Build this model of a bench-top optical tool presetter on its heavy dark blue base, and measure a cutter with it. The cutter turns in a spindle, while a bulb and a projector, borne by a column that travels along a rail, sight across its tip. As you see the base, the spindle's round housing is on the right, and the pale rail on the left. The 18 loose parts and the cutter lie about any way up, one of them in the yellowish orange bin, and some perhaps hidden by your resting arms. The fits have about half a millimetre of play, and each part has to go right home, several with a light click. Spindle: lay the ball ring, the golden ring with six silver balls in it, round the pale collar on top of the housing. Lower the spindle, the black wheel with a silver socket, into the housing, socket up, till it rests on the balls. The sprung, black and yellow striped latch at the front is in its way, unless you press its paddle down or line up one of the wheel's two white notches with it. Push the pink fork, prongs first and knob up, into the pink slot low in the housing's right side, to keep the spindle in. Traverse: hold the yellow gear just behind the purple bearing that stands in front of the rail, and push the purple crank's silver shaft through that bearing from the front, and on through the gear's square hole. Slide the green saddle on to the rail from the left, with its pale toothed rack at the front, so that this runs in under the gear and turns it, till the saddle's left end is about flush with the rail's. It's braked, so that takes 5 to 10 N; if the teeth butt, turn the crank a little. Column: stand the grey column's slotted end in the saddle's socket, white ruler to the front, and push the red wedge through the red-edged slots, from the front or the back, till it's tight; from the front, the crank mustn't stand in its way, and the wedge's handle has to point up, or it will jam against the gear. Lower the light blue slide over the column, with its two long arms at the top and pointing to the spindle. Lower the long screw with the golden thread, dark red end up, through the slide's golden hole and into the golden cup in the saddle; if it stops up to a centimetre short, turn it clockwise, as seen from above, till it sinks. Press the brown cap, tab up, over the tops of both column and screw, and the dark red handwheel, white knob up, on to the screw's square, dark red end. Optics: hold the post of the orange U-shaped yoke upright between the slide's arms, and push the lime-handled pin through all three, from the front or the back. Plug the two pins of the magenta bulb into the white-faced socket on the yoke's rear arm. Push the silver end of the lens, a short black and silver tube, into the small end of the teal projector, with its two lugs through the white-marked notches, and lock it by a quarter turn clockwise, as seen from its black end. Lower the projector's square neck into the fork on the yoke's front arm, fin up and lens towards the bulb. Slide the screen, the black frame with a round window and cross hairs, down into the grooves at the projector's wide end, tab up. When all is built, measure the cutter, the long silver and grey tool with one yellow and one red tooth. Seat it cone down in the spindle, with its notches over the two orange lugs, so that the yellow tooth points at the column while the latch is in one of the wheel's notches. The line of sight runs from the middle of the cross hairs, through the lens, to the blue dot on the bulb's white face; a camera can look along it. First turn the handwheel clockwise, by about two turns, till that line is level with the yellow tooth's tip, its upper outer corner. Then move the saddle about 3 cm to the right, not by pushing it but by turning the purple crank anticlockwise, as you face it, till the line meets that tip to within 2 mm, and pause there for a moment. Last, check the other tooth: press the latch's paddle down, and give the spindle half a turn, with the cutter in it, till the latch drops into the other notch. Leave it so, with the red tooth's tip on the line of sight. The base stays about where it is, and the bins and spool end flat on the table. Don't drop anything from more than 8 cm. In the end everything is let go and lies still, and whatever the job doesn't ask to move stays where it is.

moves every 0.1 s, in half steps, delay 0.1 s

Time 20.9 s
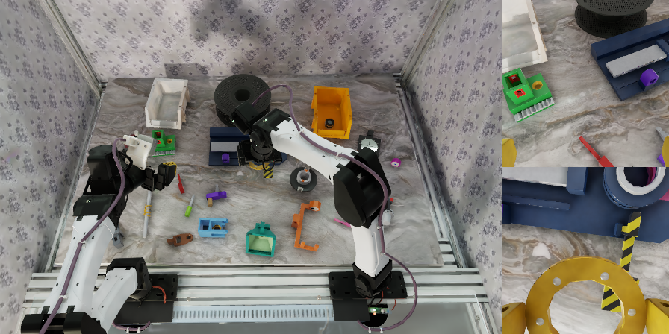C560 R506714380491595531598503518065 L432688366533559574592498460080

R528478566497510493490
R530490566497510493490
R529498564497510493490
R526502563499510492490
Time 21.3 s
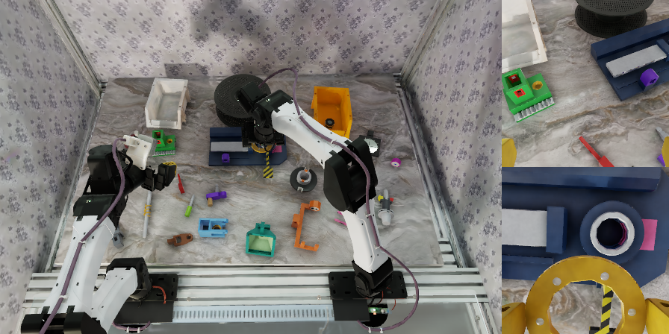C560 R509715394494595531599503511065 L432688366533559574592498460080

R522514547499508492490
R518520529499506492490
R513510509499502494490
R506500504
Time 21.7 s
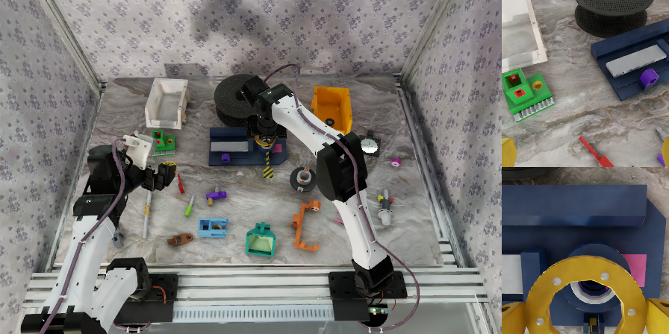C560 R512722400497596529600501507065 L432688366533559574592498460080

R503496503
R503504503
R503508503
R502506505
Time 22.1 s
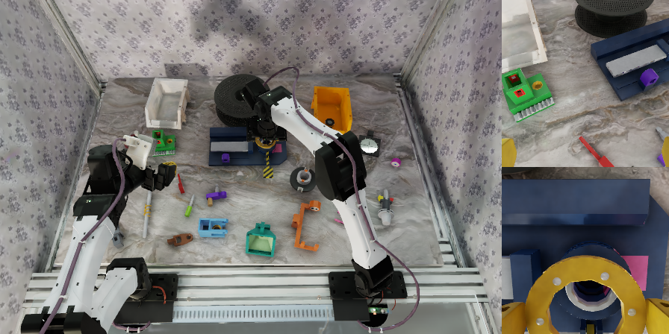C560 R512725399498596528600500507065 L432688366533559574592498460080

R501502506
R501498506
R502500505
R502500505
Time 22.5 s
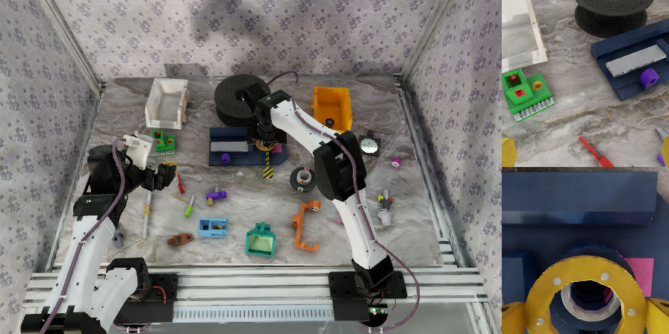C560 R512727399498596528600500507065 L432688366533559574592498460080

R502502505
R502500505
R502500505
R502502505
